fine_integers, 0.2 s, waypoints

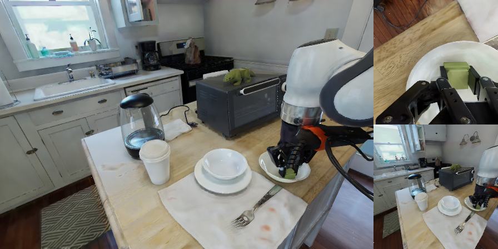R 443 20 24, -2 0 -100, 54 84 -1, 32. Camera 297 481 413, 71 -53 -47, -62 -78 -7
44251,2007,2435,-8693,-29939,54,3157

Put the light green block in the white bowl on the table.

44417,1757,2816,-8749,-30126,29,4941
